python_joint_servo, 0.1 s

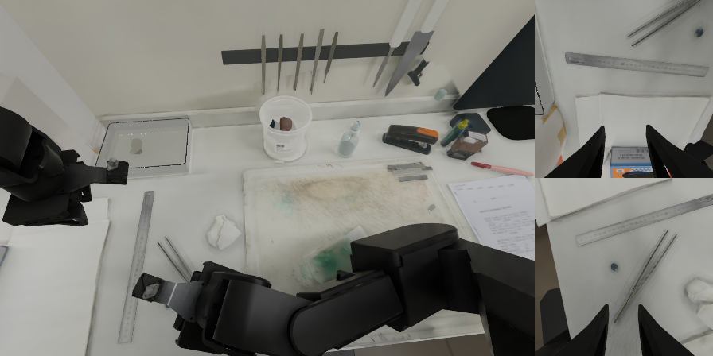R joints -28 7 97 -120 -19 -30 72, 246 147 108, 14 59 -80, 97 -25 -1, 27. L joints 59 -75 -78 120 66 -31 -81, 377 325 178, -1 8 -100, -98 -21 0, 40. Torso joints 45. Base. Camera 219 27 543, 51 -2 -86, -2 -100 1
right.servo_j([-0.491, 0.117, 1.699, -2.096, -0.326, -0.532, 1.265])
right.gripper.move(0.027)
left.servo_j([1.023, -1.307, -1.368, 2.100, 1.152, -0.539, -1.405])
left.gripper.move(0.040)
torso.move(0.045)
base.move(0.000, 0.000, 0.000)

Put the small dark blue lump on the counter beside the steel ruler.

right.servo_j([-0.495, 0.118, 1.699, -2.098, -0.326, -0.533, 1.265])
right.gripper.move(0.028)
left.gripper.move(0.042)
base.move(0.000, 0.000, 0.001)
